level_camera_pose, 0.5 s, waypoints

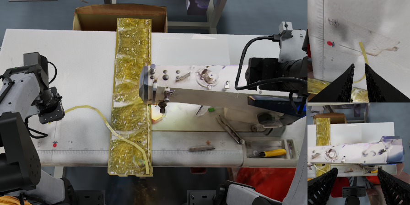R 291 522 293, 3 88 47, 100 -1 -4, 92. L -275 795 287, 0 100 -1, -35 1 94, 26. Camera 845, 4 92 39, 100 -4 0
R573630323503588547600499496092 L431699322500600499465501594026

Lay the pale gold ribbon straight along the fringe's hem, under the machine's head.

R572631324501588548600500498094 L431699322500600499466501594026
